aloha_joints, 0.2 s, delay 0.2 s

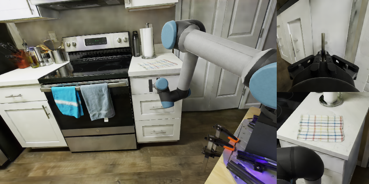R joints -195 -14 92 -227 -115 -76, 720 -160 -135, 64 -61 -47, 34 -32 88, 12. Camera 55 609 333, 69 -57 -45, -67 -74 -8
[-3.402, -0.237, 1.602, -3.965, -2.005, -1.325, 0.14]

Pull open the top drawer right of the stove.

[-3.388, -0.248, 1.641, -3.982, -2.015, -1.313, 0.00]
